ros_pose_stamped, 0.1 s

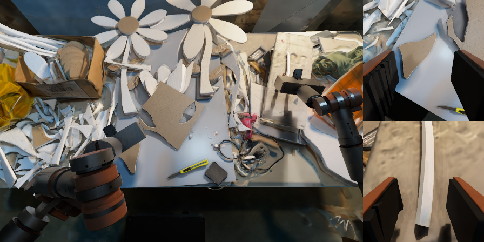R 917 -539 106, 74 -16 -65, -15 -99 7, 35. L 592 100 256, 26 18 -95, 58 -82 0, 42. Base. Camera 500 -73 783, 29 -1 -96, 2 -100 1
right_pose: {position: {x: 0.9166, y: -0.5386, z: 0.1058}, orientation: {x: 0.908, y: -0.056, z: 0.411, w: 0.064}}
right_gripper: {position: 0.0353}
left_pose: {position: {x: 0.5923, y: 0.1005, z: 0.2560}, orientation: {x: -0.941, y: -0.299, z: -0.151, w: 0.046}}
left_gripper: {position: 0.0421}
base: {forward: 0.0000, left: 0.0000, turn_left: 0.000}

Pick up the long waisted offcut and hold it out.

right_pose: {position: {x: 0.9163, y: -0.5378, z: 0.1310}, orientation: {x: 0.908, y: -0.056, z: 0.410, w: 0.064}}
right_gripper: {position: 0.0401}
left_gripper: {position: 0.0422}
